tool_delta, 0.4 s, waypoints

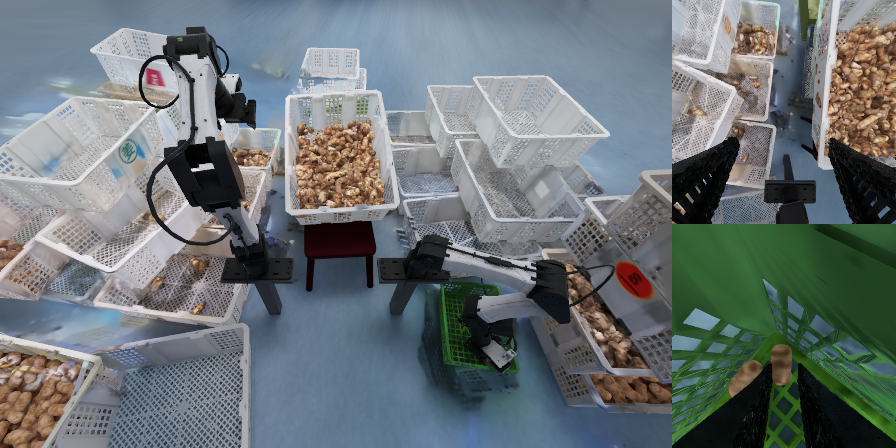R 517 1014 224, 35 82 -44, -87 11 -49, 28. L -269 419 680, 2 88 47, 100 -2 1, 94. Camera 1039, 1 78 62, 100 -1 0

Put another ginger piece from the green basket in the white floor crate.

R501500500500500500489 L500500500
